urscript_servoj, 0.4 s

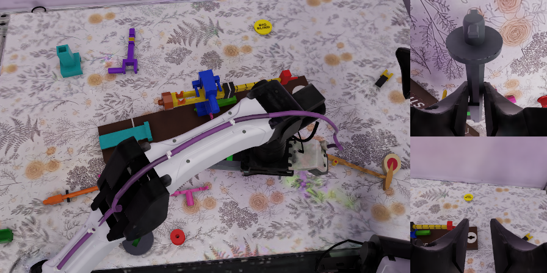R joints -15 38 54 -16 -24 0, 272 -304 367, 99 16 0, 16 -99 0, 28. L joints -62 138 129 -79 6 40, 221 -88 65, -7 -8 -99, -98 20 5, 16. Camera -47 19 813, 42 -2 -91, -7 -100 -1
servoj([-0.2609, 0.6716, 0.9404, -0.2706, -0.4271, 0.0087]) # right
rq_move(172) # right
servoj([-1.0827, 2.4151, 2.2568, -1.3834, 0.1024, 0.6933]) # left
rq_move(208) # left

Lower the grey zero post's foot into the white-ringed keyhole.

servoj([-0.0931, 0.6445, 0.9081, -0.3009, -0.4101, -0.1552]) # right
rq_move(171) # right
servoj([-0.8930, 2.1191, 2.2545, -1.5802, 0.2756, 0.0124]) # left
rq_move(255) # left
